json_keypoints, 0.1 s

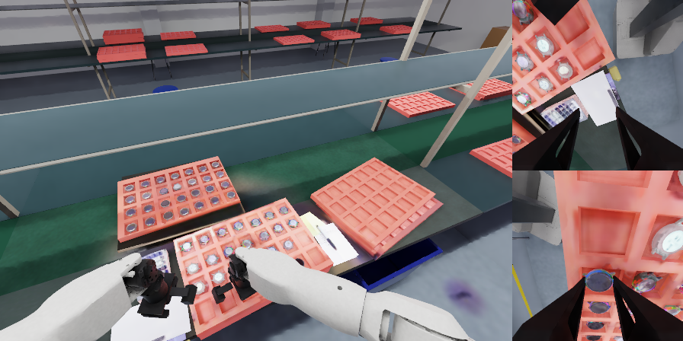R 465 89 101, -1 0 -100, 87 50 0, 42. L 391 306 205, 0 -9 -100, -100 9 -1, 56. Base. Camera 157 60 948, 74 -1 -68, -1 -100 1
{"right": {"points": [465.7, 88.9, 221.0, 437.9, 73.6, 101.1, 491.9, 104.9, 100.8]}, "left": {"points": [390.6, 317.1, 324.5, 352.9, 309.7, 204.6, 428.7, 303.0, 205.3]}, "base": [0.0, 0.0, 0.000]}

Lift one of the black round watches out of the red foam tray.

{"right": {"points": [468.9, 86.8, 242.3, 443.4, 77.1, 122.6, 488.2, 101.8, 122.0]}, "left": {"points": [409.3, 322.9, 326.4, 370.3, 300.6, 208.5, 447.7, 292.8, 210.0]}}
